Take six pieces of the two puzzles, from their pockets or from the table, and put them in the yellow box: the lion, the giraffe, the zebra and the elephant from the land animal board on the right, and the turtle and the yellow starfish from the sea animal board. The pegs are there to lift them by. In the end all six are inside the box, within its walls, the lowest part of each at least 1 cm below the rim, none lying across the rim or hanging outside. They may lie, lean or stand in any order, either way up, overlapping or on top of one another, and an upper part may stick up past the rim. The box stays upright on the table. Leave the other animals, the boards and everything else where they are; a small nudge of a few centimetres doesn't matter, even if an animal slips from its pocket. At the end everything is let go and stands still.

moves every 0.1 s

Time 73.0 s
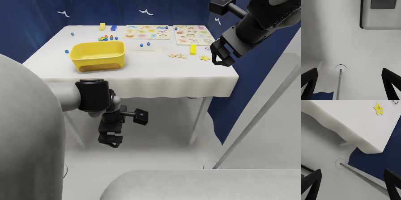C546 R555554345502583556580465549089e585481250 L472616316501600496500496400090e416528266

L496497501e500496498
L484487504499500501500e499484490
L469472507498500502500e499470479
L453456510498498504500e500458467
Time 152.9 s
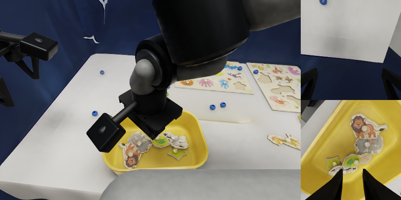C546 R498574295500600500432500573028e573485275 L429557312500600497500497400090e421502222

hold
hold
hold
hold
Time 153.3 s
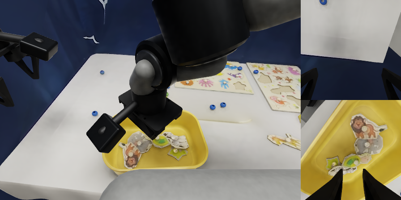C546 R497574295500600500431500573028e573485274 L429557312500600497500497400090e421502222

hold
hold
R504500505500502500500e502500499
R515499516501508500500e509501494
R532497532503517500500e520502487
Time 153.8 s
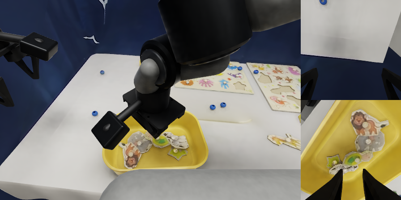C546 R501575297500600500435500576028e576485273 L429557312500600497500497400090e421502222

R552496546504527501500e530504478
R571496551505534501500e537507471
R588498548505539501500e541510463
R600501538504542501500e541513457
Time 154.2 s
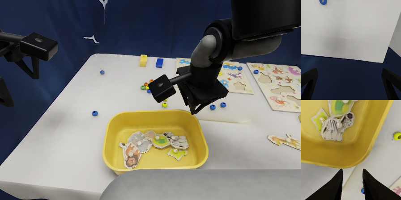C546 R524575313500600504469496595028e587487264 L429557312500600497500497400090e421502222

R609506524503544501500e539517452
R610510507502544502500e534520448
R605516490500542502500e528522446
R595520476498539502500e522522449
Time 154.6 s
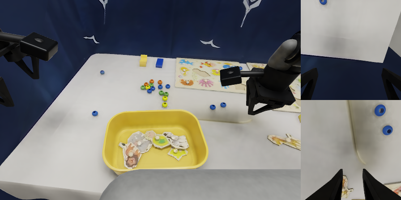C546 R566580316501600505527495596028e600494244 L429557312500600497500497400090e421502222

R579520469498534502500e515521453
R563520467497528502500e510519460
R545517471498522502500e506515469
R526511481498514501500e503510481
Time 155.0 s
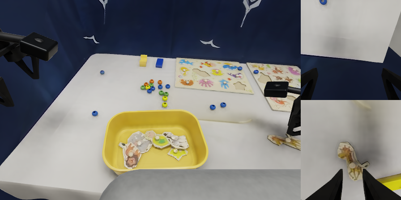C546 R593588303500600501563500578028e605502228 L429557312500600497500497400090e421502222

R512505490499506501500e501504492
R503501497
hold
hold
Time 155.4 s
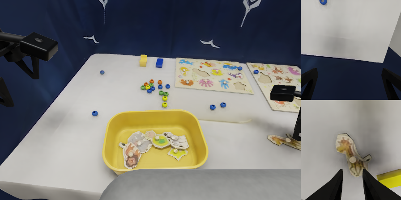C546 R595589302500600501566500575028e605503226 L429557312500600497500497400090e421502222

hold
R500506500
R500512500
R501515500
R501514498
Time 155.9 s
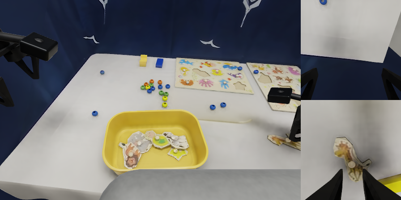C546 R595592302499600501565499576028e605503228 L429557312500600497500497400090e421502222

R501512498
R500509498
R500508498
R500509498
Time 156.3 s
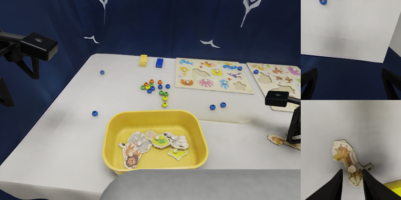C546 R595595302499600501565499576028e605503230 L429557312500600497500497400090e421502222

R501510498
R501509498
R501505498
R500503498
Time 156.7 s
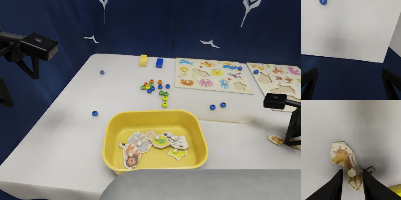C546 R595597302499600501566500576028e606503231 L429557312500600497500497400090e421502222

R500502498
R500502499
R500502499
R500502499
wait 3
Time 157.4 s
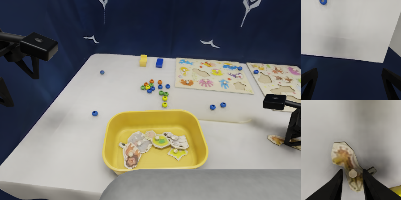C546 R595597302499600501566500575028e606503231 L429557312500600497500497400090e421502222

R501500500500500500472
R501500500500500500472
R500500500500500500484
R500500500500500500490
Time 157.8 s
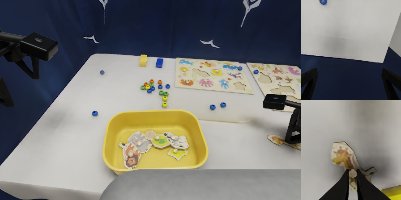C546 R595597302499600501566500575010e606503231 L429557312500600497500497400090e421502222

R500500500500500500490
R500500499500500500490
R500496499
R500491500
R499474500
R500459500
R499469502
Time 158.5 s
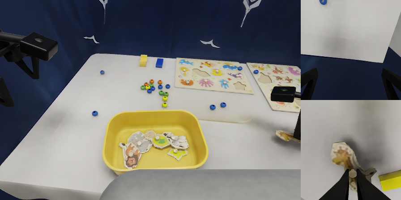C546 R595588302499600500566501575010e605503227 L429557312500600497500497400090e421502222

R498487503
R499499498
R499500498
R498500498
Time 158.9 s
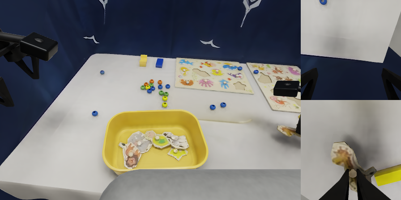C546 R595586303499600501566500575010e604503225 L429557312500600497500497400090e421502222

R498500498
R499500498
hold
hold
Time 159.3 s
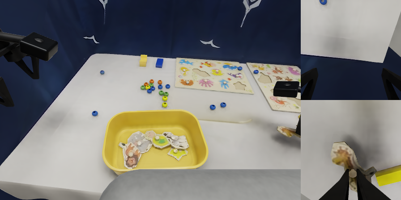C546 R595586302499600501566500575010e604503225 L429557312500600497500497400090e421502222

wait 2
R492489499
R484478499500498500490
R474475500501493500490
R470478501501490499490
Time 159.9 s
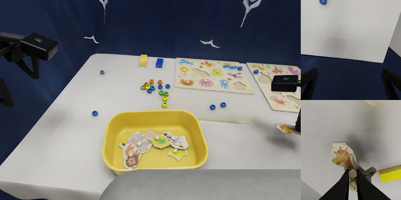C546 R588580301498600500562501578010e603502224 L429557312500600497500497400090e421502222

R465485499500488499490
R464489499501487499490
R464492497500488500490
R463496497500488500490
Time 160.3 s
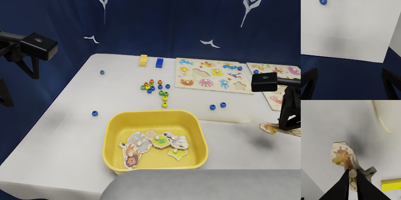C546 R574576300499600500548501588010e602499226 L429557312500600497500497400090e421502222

R463497499501488500490
R463500498500488500490
R463501497500488500490
R462501497500487500490e487483521
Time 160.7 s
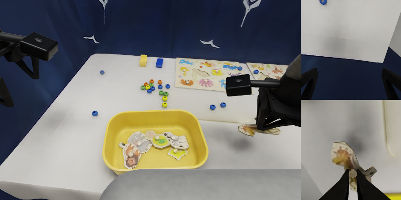C546 R560575298499600499534501594010e600495233 L429557312500600497500497400090e421502222

R462501497500487500490e484482521
R463499500501487499490
R463498502502488499490
R461500499501487500490
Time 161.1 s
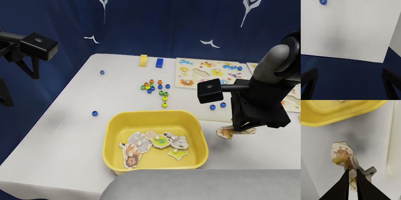C546 R546575297500600500519500598010e595489241 L429557312500600497500497400090e421502222

R460503495500487501490e479484523
R460502497500487501490e475484521
R462500499501487500490
R462499502502488500490
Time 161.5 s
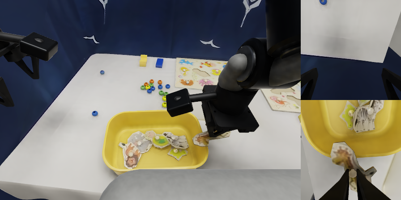C546 R531575295500600499501501600010e586484250 L429557312500600497500497400090e421502222

R460500500501488501490
R461501499500488501490
R462504499500488501490e469490519
R462508499500488501490e467492519
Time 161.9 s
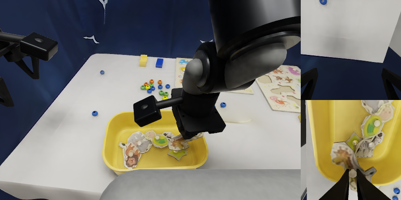C546 R518576294500600498487501599010e578481258 L429557312500600497500497400090e421502222

R465515500501490500490
R467521499501493501490
R472527498500496501490
R477531498
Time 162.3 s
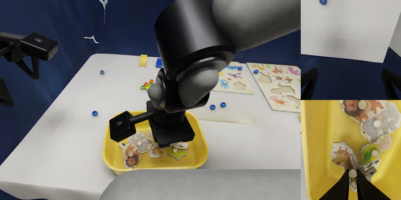C546 R507583294501600500477500597010e566480268 L429557312500600497500497400090e421502222

R483528499
R487522498
R490514500
R492511501
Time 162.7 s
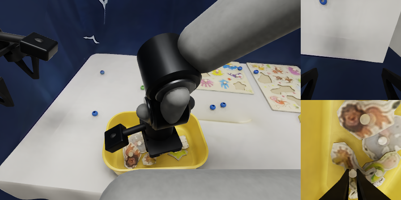C546 R503592293502600500476501597010e558483276 L429557312500600497500497400090e421502222

R494506501500500502520
R495503502500500502520
R496501502501501502517
R496500502
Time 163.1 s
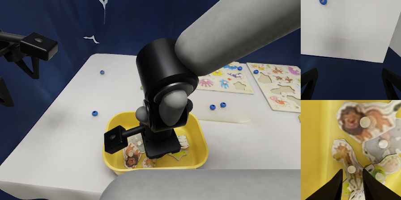C546 R502593293501600500476500597028e557484277 L429557312500600497500497400090e421502222

R496500502
R496500501
R497500501
R498476501
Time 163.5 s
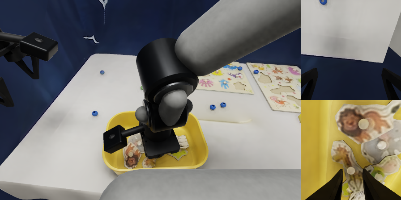C546 R501592293500600499477501597028e558483276 L429557312500600497500497400090e421502222

R498451501
R500436510
R505440517
R505444525
